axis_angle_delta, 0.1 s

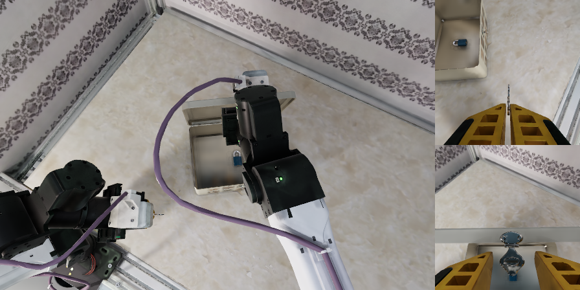R 415 89 244, 62 45 -65, 59 -81 0, 38. L 149 161 169, 37 -61 -70, -86 -51 -1, 1. Camera 164 12 752, 30 16 -94, 49 -87 1

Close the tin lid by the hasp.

right position: 0.0 0.0 0.0; rotation: 0.45 0.47 0.76 0.1; gripper: 3.2
left position: 0.0 0.0 0.0; gripper: 0.0
